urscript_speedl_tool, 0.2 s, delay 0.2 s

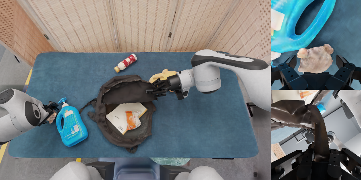R 58 668 285, -95 20 -22, 8 -55 -83, 10. L -503 846 200, 0 100 0, -62 1 -79, 85. Camera 878, -1 92 40, 100 1 0

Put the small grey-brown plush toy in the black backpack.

speedl(in_tool([0.000, 0.000, 0.000, 0.00, 0.00, 0.00]), a=5) # right
rq_move(255) # right
speedl(in_tool([-0.001, -0.001, 0.001, 0.00, 0.00, 0.00]), a=5) # left
rq_move(1) # left
